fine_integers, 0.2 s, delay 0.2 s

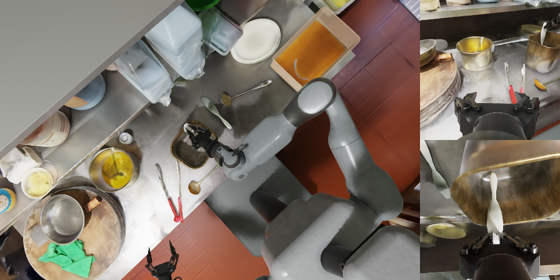R 575 43 179, 80 9 -59, -8 100 5, 14. L 291 454 170, 75 -31 -58, -38 -93 0, 89. Camera 410 66 1319, 5 -5 -100, -67 -74 0
57539,4337,17933,-592,22032,945,1441,29085,45414,16974,25966,-5055,13351,8940

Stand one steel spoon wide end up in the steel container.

57552,4226,17479,-543,22070,934,0,29085,45414,16975,25966,-5055,13351,8940
